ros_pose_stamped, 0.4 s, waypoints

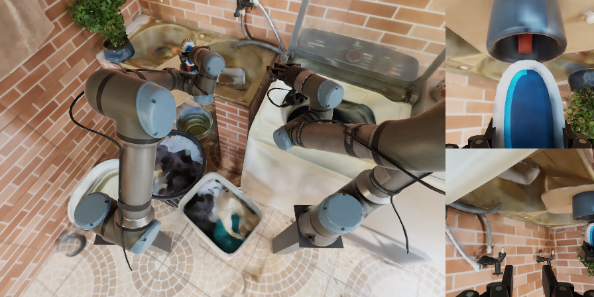R 551 -215 1050, 80 45 -39, -48 88 2, 32. L 723 143 990, 77 44 -46, -49 87 0, 59. Camera -181 -37 1699, 49 2 -87, 2 -100 -2
right_pose: {position: {x: 0.5514, y: -0.2146, z: 1.0504}, orientation: {x: -0.202, y: 0.809, z: 0.143, w: 0.533}}
right_gripper: {position: 0.0320}
left_pose: {position: {x: 0.7227, y: 0.1433, z: 0.9899}, orientation: {x: -0.218, y: 0.826, z: 0.133, w: 0.503}}
left_gripper: {position: 0.0595}

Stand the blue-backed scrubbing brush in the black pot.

right_pose: {position: {x: 0.5513, y: -0.2147, z: 1.0506}, orientation: {x: -0.202, y: 0.809, z: 0.143, w: 0.534}}
left_pose: {position: {x: 0.7391, y: 0.1531, z: 0.9559}, orientation: {x: -0.213, y: 0.830, z: 0.132, w: 0.499}}
left_gripper: {position: 0.0194}
